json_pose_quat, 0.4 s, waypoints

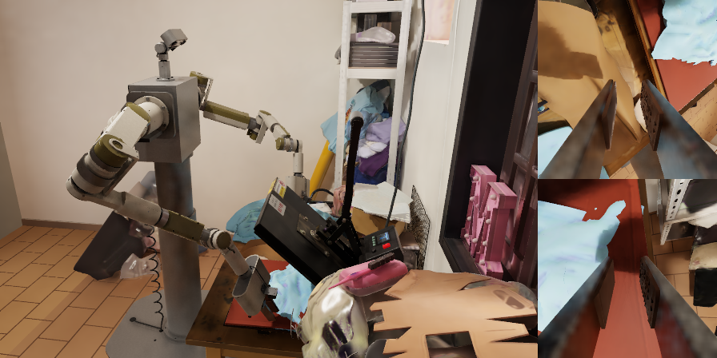R 436 -481 112, 43 19 -88, -14 -95 -27, 23. L 489 5 186, 2 -45 -89, -43 -81 40, 22. Camera 532 -1494 905, -10 93 -34, 99 10 0
{"right": {"position": [0.436, -0.481, 0.112], "rotation": [0.119, -0.965, 0.100, -0.210], "gripper": 0.023}, "left": {"position": [0.489, 0.005, 0.186], "rotation": [0.225, 0.948, -0.214, 0.064], "gripper": 0.022}}

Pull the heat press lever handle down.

{"right": {"position": [0.433, -0.491, 0.119], "gripper": 0.060}, "left": {"position": [0.489, 0.005, 0.187]}}
